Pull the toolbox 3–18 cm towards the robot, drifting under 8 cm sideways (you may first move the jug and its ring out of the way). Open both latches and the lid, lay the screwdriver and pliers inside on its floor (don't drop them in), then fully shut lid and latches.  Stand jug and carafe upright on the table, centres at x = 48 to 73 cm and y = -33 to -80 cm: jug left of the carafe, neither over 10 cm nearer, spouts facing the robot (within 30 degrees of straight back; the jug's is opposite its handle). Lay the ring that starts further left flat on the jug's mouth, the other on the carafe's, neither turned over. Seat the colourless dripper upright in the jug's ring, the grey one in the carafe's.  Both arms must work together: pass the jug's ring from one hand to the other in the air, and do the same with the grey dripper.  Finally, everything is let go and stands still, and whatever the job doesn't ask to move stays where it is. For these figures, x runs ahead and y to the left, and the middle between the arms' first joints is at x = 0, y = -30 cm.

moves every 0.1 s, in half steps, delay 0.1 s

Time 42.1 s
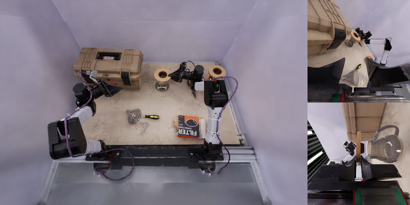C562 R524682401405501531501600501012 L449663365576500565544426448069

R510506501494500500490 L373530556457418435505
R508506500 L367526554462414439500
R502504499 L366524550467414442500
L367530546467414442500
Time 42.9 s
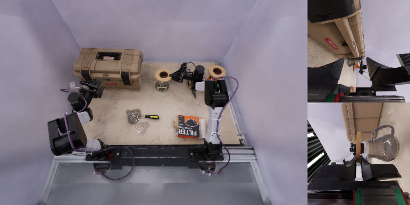C562 R525684401405502532501600498012 L418670377518504598513401501074

L437516515485462475500
L448502514491470483500
L459492511497478491500
L467486511501484496500
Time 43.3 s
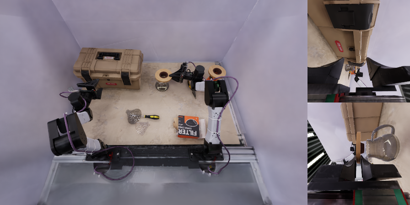C562 R525683401405502531501600498012 L413675378505513599500401513074

L472482508504486499500
L474478509506488500500
L474478509506488500500
L476478510506490502500
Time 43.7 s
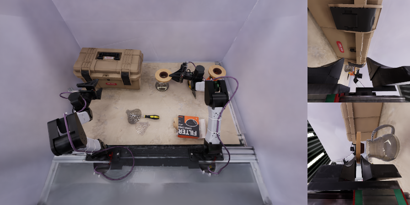C562 R525683401405502531501600498012 L412675378503514599498401514074

L479480508506490502500
L486484506504494501500
L493492502
L498494499
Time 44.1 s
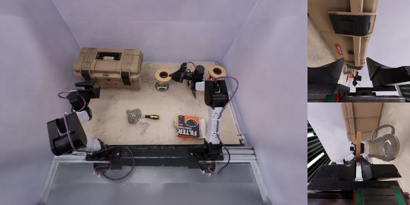C562 R525683401405502531501600498012 L409673379499513599497401513074

hold
hold
hold
hold
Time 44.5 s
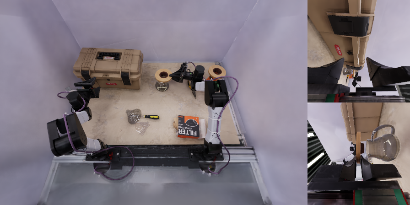C562 R525683401405502531501600498012 L409673379499512599497401512074

hold
R495504496 L497502518
R490510493 L493504536501500502500
R488512490 L492508556
R491516489 L493522565
R493518489 L502524563498500499491
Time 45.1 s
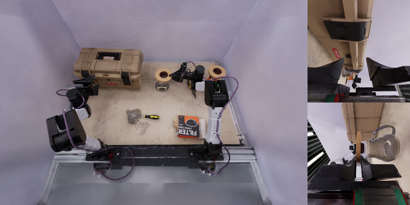C562 R525683401405501531501600499012 L406672384498511599498401511074

R493520489 L509516559500502500491
R493534489 L513508546502502501493
R493548489496502501490 L512506537
R493556489494502500490 L512508522
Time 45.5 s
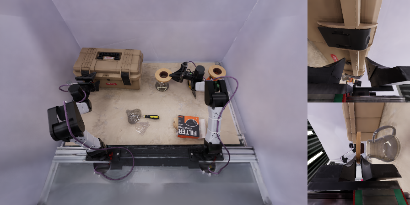C562 R525683401405500531501600501012 L406673392498512599498401512066

R493556489492502500490 L512510514
R493540489492502500490 L512512508
R492522491 L512512508
R492514491 L512512508
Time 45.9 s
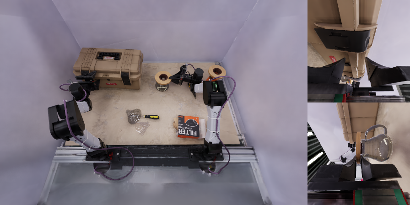C562 R525689401405501531501600499012 L406673393497511599498401511066

R492514491 L512512508
R492514491 L511510505
R494514492 L507504504
R493512494
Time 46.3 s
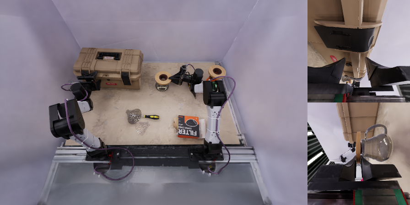C562 R525690400405501531501600499012 L407675394498512599498401512066

R496506499
R496506499
R496506499
R496506499
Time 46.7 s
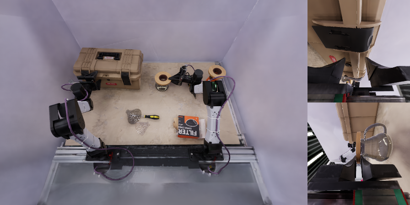C562 R525690400405501532500600499012 L407674394498511599498401511066

R499506498
R499506498
R499506498
R499506498496498499534 L500502500498500499460
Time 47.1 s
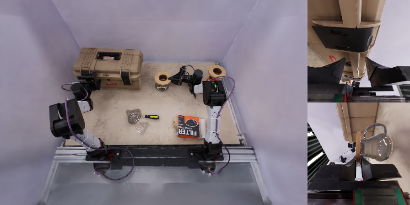C562 R524690400405500532500600499012 L407674394498511599498401511066

R499506498496498499534 L500502500498500499460
R499508498496498499530 L501502498498500499460
R501524498492498498500 L501502498498500499471
R504516501 L501498498500500500474
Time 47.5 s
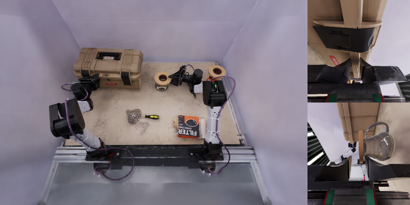C562 R524689400405501532500600498045 L407675394498512599498401512026

R505510504 L501498498500500500474
R505502504 L501500498500500500474
R527496500
R547492495506498502500
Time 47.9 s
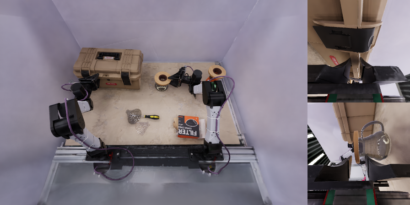C562 R524692399405502532501600496045 L407675394498512599498401512026

R564486490 L499498477
R579480486504498501500 L499498454
R569476479496500499500 L497500426
R548468473490502497500 L496502403498498499490
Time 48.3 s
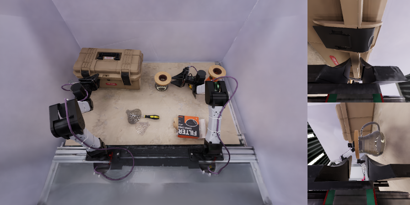C562 R532693400406502533501600496045 L407675393497512599498401512026

R512460460480506492500 L492502389498494499490
R490448451473512486500 L492504387498494499490
R469436430472522467500 L493506385498490499490
R451438412474530448500 L495508386498490499490
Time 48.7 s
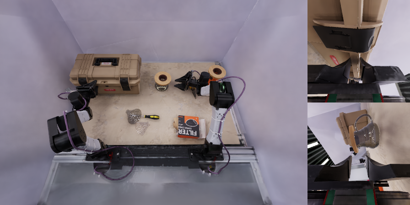C562 R536693393408511537504598480045 L406675378493513599497401513026

R442452389484524426500 L496506394498488499490
R445468377497514411500 L498504403501490498490
R460492384507508400500 L497502428502492501490
R477516389511506395500 L495500446502494501490
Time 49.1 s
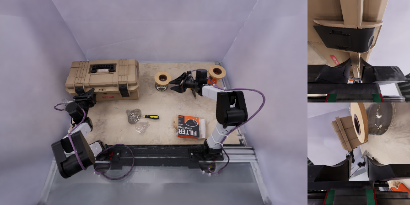C562 R525681378419539544532592476045 L406675363487514598496401513027

R486526393514508389500 L494498471
R493518400519508387500 L495496482504498501490
R495498407526506387495 L495496490
R496474417533502389495 L495496490
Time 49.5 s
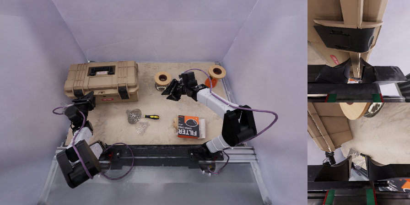C562 R517685359446572545574565484044 L406675359485514598496401514027

R493458425538500393500 L495496490
R496454424540500395500 L495496490
R486458427543500398500 L495496490
R476468432544498401500 L497496491
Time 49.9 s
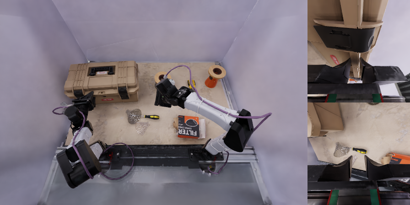C562 R507679343478581554597524503041 L406675359485514598496401514027

R457482441553496414500 L496496493
R440484451559492428500 L496496493
R440498451564484440500 L496496493
R438508450562476446500 L496496493
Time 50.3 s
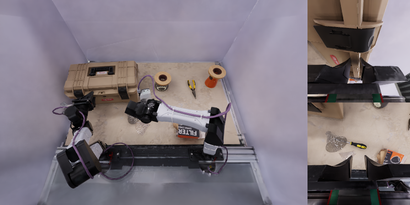C562 R493679329502572569596480518041 L406675359485514598496401513027

R452520450559472449500 L496496493
R456522453554470453500 L495496494
R469514466547474462500 L495496494
R473504477540478470500 L497496497
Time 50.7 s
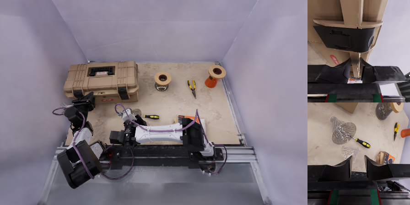C562 R483689317504555583582451529041 L406675358485513598496401513026

R481488492533486481500 L497496497
R485480500528490490500 L497496497
R491472508523496494500 L497496497
R497470510519498499500 L497496497
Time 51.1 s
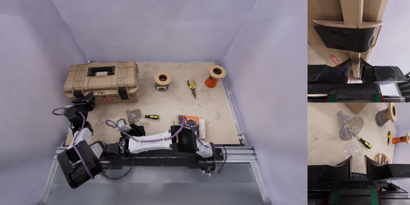C562 R480693313502546589573439530041 L406675358485513598496401513026

R497470511515500500500 L496496499
R499472510514500502500 L496496499
R499472510514500502500 L496496499
R499472510514500502500 L496496499
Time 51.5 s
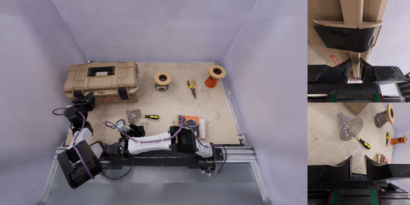C562 R479692313502544590572437529041 L406675358485513598496401513026

R498476508512500502500 L496496499
R496482505508500502500 L496496499
R498490501 L496496499
L496496499
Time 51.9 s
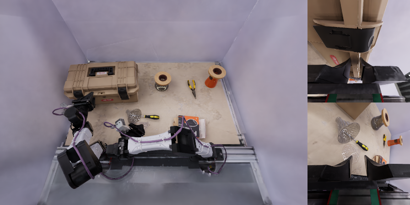C562 R479689314502540592572435526041 L406675358485513598496401513026

L496496499
L496496499
L496496499
L496496499504498501526
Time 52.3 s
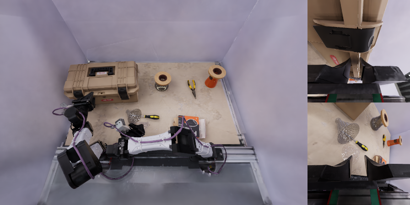C562 R479688314502539592572436526041 L406675358485513598496401513026

L496496499504498501526
L496496499502498501524
L502508499
L504518499492502498500
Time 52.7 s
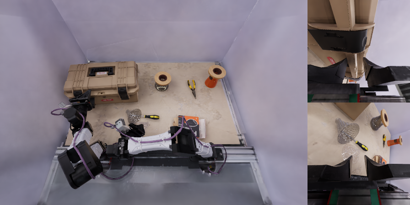C562 R479688314502539592572436526041 L405672358484508598498400508051

L504520499493502496500
L504520499493502496500
R506512502499504502500 L513530479486504492500
R511522505499510502500 L521538456480506490500
R519536514499508502500 L517524451483508495500
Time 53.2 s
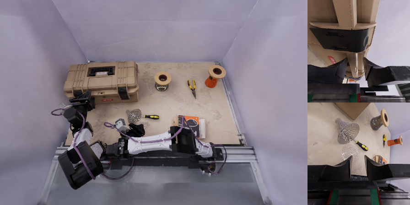C562 R479689314502539592573436525041 L405673357484510598496401510051

R524546524 L509506457487512502500
R528540525 L485502466480512504500
R526526525500502500500 L466496469471510506500
R516504522 L462490472461504499500
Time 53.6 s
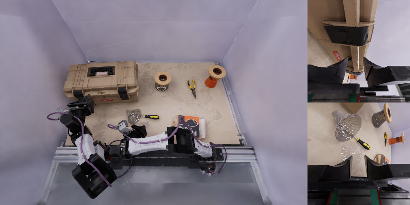C562 R482696315505539592572435524041 L404673349484515598496401515051

R510488516499502504500 L472490475454500493500
R505478512 L488512471435494480500
R505474510 L490528464417484471500
R505474510 L486514471414480474500
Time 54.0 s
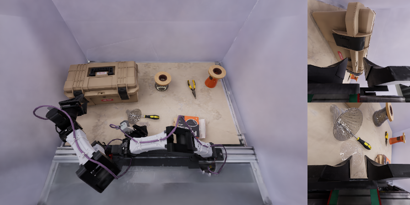C562 R483699316505539592571434524040 L397669346482534592493406533051

R505474510 L487504480416482475500
R505476510 L489492495436488485500
R504482507 L482480505454490493500
R504492501 L486478504471494500500
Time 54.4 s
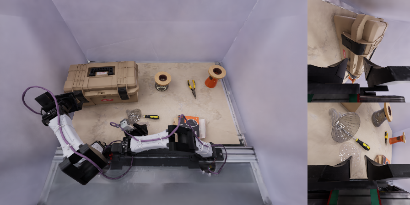C562 R484696317505539592573436523040 L393667347481565574479424561051

R502504499 L489474507483496501500
R503510497 L495484503489498501500
R503510497 L500488500491500502500
R503510497 L502490499
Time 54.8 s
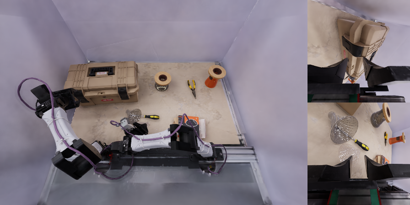C562 R484695317505539592574436523040 L391665348479571567477429567051

R501508498 L504486501
R501508498 L503484503
R499506498 L503484503
R499506498 L501486504
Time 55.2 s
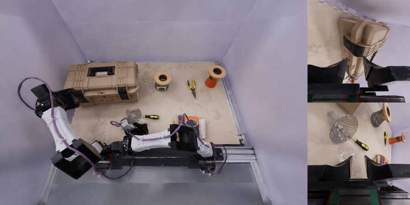C562 R484695317505539592573436523040 L391665348479572566477431568051

R499506498 L502494501
R498506499
R500506500
R500506500
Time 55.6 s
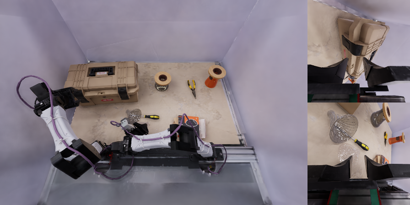C562 R484695317505539592573436523040 L392664348479572566477431568051

R500504500
R500504500
R500504500
R501504498
R501504498
R501504498
R500504500
R500504500
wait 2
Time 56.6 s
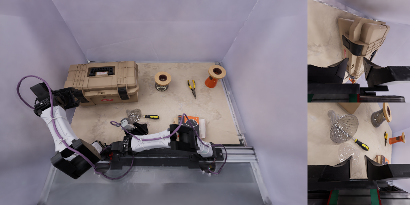C562 R484696317505539592573436523040 L392664348479572566478431569051

hold
hold
hold
R500498500500500500460
R500498500500500500460
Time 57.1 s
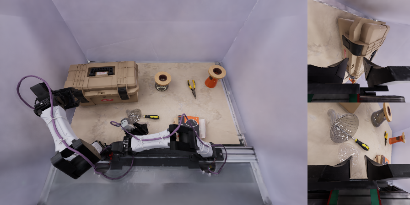C562 R484696317505539592573436523033 L392664348479572566478431569051

R500498500500500500475
hold
hold
hold
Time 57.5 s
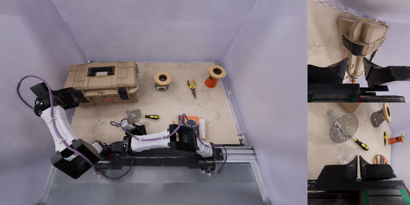C562 R484696317506539592572435523005 L392664348479572566478431569051

L495512511504500501500
L491526522506498502500
R502474499501500498496 L491536531506498500500
R507448498499500496496 L495552532
R510420507498504501496 L495550530499496496500
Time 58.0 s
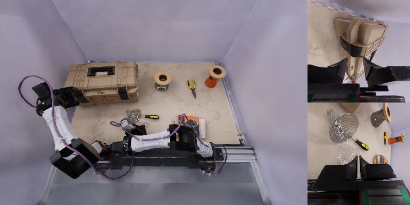C562 R484695317506539592572435524005 L391665351479570568480429567051

R515398519498508508496 L495542530499496496500
R529380544496520520496 L497536518501496496500
R543362567492530533496 L497538510501494496500
R556348598493544550496 L498532508501496496500
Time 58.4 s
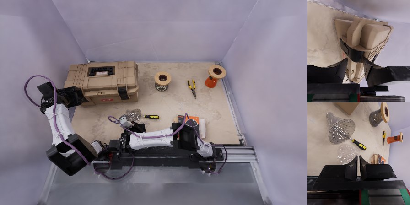C562 R485688319509544590574437523005 L391670353479571567480430568051

R564346615492550560496 L498526506501496496500
R572366628496556568496 L501538502502496494500
R574392635497558572496 L499550502
R578416636498560575496 L501558498500496494500
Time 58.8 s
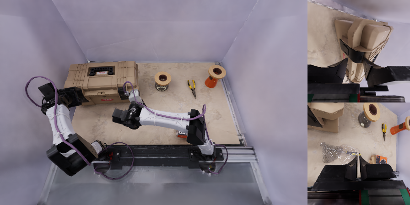C562 R493671338520552583592460503005 L390671354478569569481428567051

R575426639499560581496 L502566492496496493500
R568426643504562585496 L503566489490496491500
R563418646509562588496 L507566485487496488500
R552422641516558586496 L509568469483498487500
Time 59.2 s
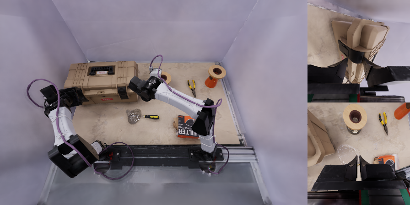C562 R509666360529563572595489471005 L390671356477565573483424563051

R541436634520552579496 L513570456483498487500
R532474624523544570496 L515572444483498487500
R522500621525540564496 L518572432479500485500
R518522606522534552496 L522572421477498485500
